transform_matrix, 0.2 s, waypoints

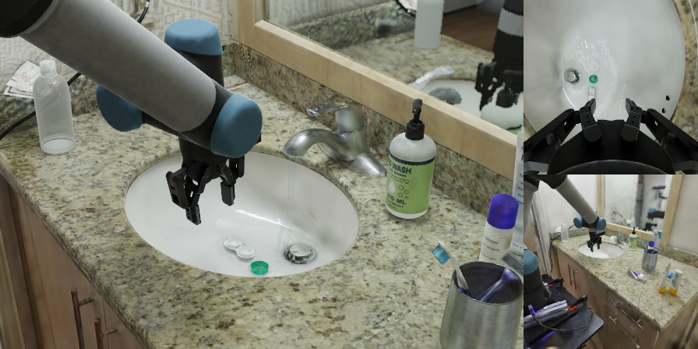R 562 204 -2, 9 2 -100, -100 -1 -9, 60. Camera -71 -594 632, 59 64 -49, 73 -68 0
matrix: 0.008 -0.996 0.088 0.562 -1.000 -0.006 0.021 0.204 -0.021 -0.088 -0.996 -0.002; gripper: 0.060

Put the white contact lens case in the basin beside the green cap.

matrix: 0.001 -0.999 0.040 0.517 -1.000 -0.001 0.010 0.179 -0.010 -0.040 -0.999 0.046; gripper: 0.074
